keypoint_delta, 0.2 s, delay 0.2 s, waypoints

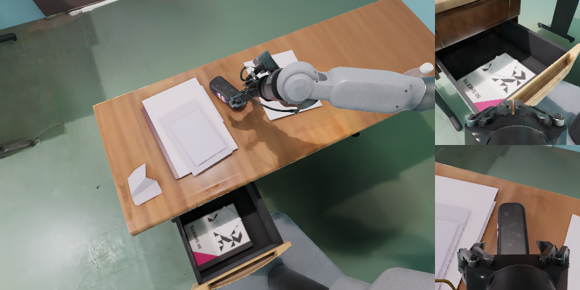R 68 702 446, -43 81 41, 70 1 72, 88. L 5 859 -179, 21 69 69, 95 0 -30, 3. Camera 1024, 1 94 34, 100 -1 0

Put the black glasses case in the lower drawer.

R500501500504501502497501496 L473555462494503499502503496
